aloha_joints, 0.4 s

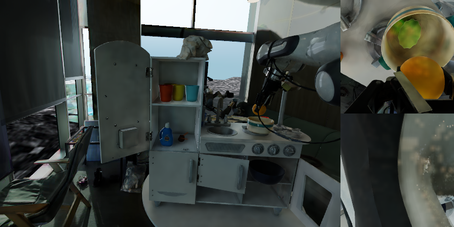R joints 1 28 -41 -72 31 105 -52, 670 -319 133, 29 5 -96, -19 98 -1, 54. Camera 50 510 318, 87 -44 -23, -45 -89 3
[0.009, 0.490, -0.714, -1.250, 0.533, 1.841, -0.906, 0.61]

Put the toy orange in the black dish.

[0.025, 0.435, -0.711, -1.323, 0.547, 1.874, -0.931, 0.16]
